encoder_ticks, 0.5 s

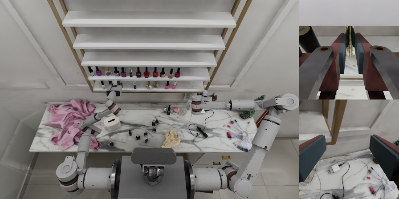R joints 31 64 -14 -116 61 107 94, 527 -379 466, 72 -49 -49, -39 -87 30, 59. L joints 21 82 -43 -111 -12 112 -51, 625 236 461, 87 2 -49, 2 -100 -1, 11. Camera -114 18 1359, 55 0 -83, 0 -100 1
2402,2771,1886,730,2744,3270,3119,59,2288,2980,1563,782,1916,3321,1464,11

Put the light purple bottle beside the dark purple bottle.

2402,2771,1886,730,2744,3270,3119,60,2289,2983,1561,784,1914,3322,1467,26
